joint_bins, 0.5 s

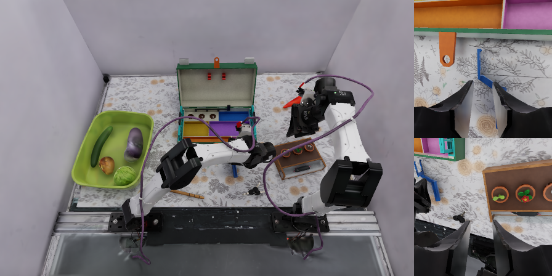R joints -7 83 77 -67 -20 -5, 278 -279 191, 31 30 -90, 8 -95 -29, 28. L joints -68 133 107 -65 -45 -65, 256 -57 53, 65 28 -70, 8 -95 -30, 27. Camera -209 11 972, 51 3 -86, 1 -100 -3

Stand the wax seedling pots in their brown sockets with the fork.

128 128 128 128 128 128 73 128 127 127 129 128 128 73
